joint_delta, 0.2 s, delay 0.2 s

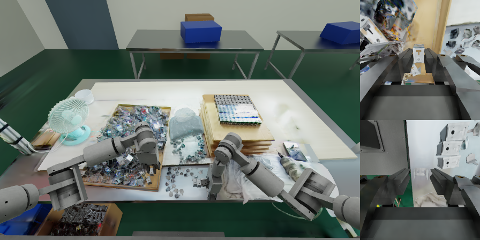R joints 127 -90 -119 -82 24 108 -39, 406 -152 40, 1 -1 -100, 100 0 1, 43. L joints 46 96 -43 -71 -32 97 -65, 510 149 56, 1 1 -100, -4 -100 -1, 21. Torso joints 11. Base. Camera 105 2 851, 71 0 -71, 0 -100 1

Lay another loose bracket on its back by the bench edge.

R511498509476504536505501 L486492499470482529482495 B500500500
